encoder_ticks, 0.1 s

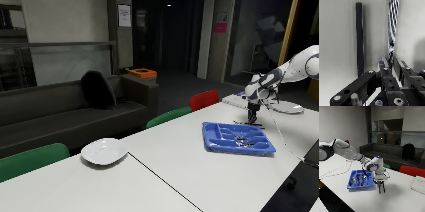R joints -28 54 0 -79 1 134 -70, 640 -343 17, 0 1 -100, -66 75 0, 16. Camera 81 898 615, 72 -59 -37, -63 -78 3
1733,2666,2044,1145,2063,3568,1255,16

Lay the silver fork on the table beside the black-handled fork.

1733,2653,2044,1136,2063,3565,1255,20
